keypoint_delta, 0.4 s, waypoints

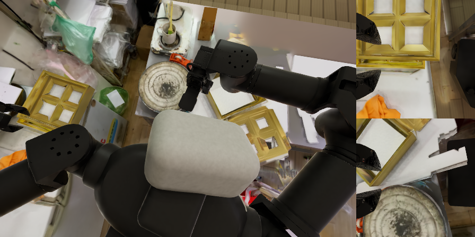R 83 663 270, 6 99 12, -91 0 41, 36. L -648 685 138, 1 100 0, -32 0 -95, 48. Camera 911, 0 98 21, 100 0 0

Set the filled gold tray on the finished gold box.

R500500500500500500500500500 L500476500497500495500500504
